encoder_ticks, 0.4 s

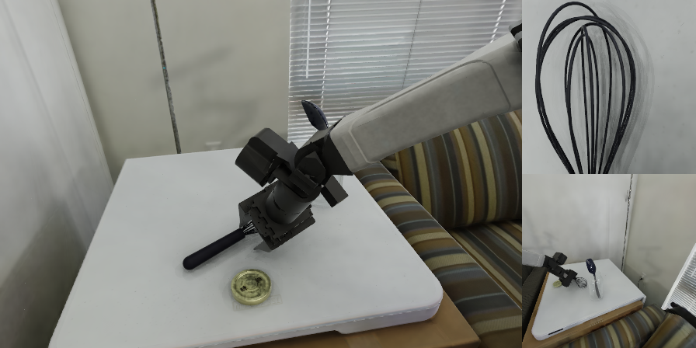R joints 18 155 119 -24 22 108, 604 177 29, 56 -20 -81, -82 3 -57, 46. Camera 244 468 431, 64 -57 -51, -68 -73 -3
2258,3814,3404,1776,2294,3272,46

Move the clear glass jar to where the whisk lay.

2261,3649,3225,1933,2296,3115,46
